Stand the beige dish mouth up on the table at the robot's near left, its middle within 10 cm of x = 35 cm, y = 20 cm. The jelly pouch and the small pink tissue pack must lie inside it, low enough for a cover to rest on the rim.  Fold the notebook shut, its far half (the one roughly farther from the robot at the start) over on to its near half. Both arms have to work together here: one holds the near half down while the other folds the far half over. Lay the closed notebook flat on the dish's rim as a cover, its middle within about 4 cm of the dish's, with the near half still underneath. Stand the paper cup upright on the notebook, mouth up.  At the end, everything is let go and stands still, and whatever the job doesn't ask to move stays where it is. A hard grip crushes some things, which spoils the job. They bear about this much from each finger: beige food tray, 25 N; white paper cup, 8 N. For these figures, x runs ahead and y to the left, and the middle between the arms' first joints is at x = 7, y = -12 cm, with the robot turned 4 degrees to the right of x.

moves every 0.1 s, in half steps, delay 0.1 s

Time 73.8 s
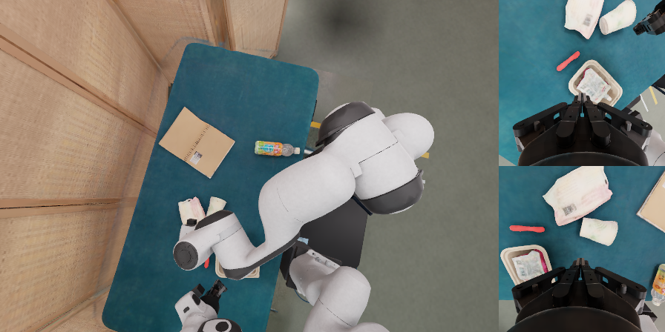C583 R475721216513599506514492599001e559601264 L474716166513597522574476563001e563587148

R473490578502500505499 L495510568508506494499
R470490581502500505499 L489510568506508494499
R468490580502500505499 L480510571508510494499
R462490586504502508499 L472508581508510494499
R468490574502500505499 L473510565506510496499
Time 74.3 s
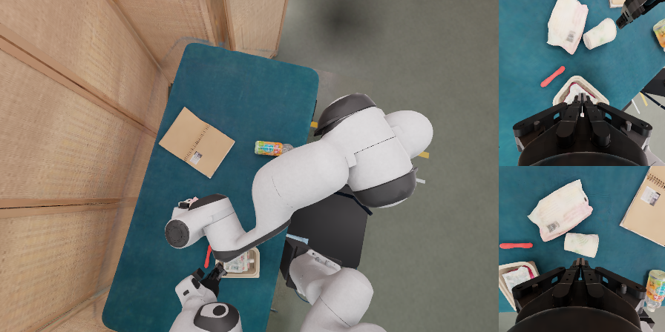C583 R467721229510599506520492598001e558601267 L474716182516594530575469559001e559586151

R464490574502500505499 L470512568506510496499
R459492575502500505499 L467512571506510496499
R450492582502502507499 L464510581508510494499
R459496569 L469510565506510496499
R456500572502500505499 L466512569506510494499
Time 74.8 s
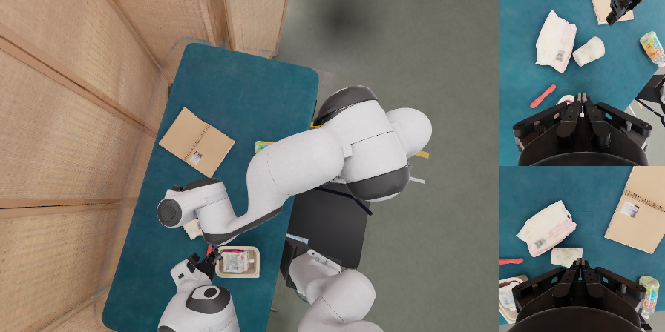C583 R460719243507600506525492596001e557601270 L470716196517592536576464554001e552586157

R454502573502500505499 L464512574508510494499
R447502581502502505499 L461510584511510493499
R456502567 L465510570506510494499
R452502570501500503499 L464512574506512494499
R449502573501502503499 L462512578508512494499
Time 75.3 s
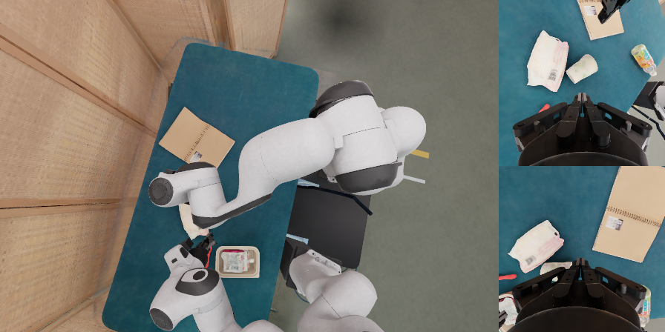C583 R452719255504600506531493595001e554603273 L465716209519589541577460550001e546587166

R443502580502502505499 L459512587513512494499
R454502567 L466514573510510495499
R452502570501500504499 L465516577510512495499
R450502572501502504499 L466516581510512495499
R444500578501504504499 L462514593513512494499
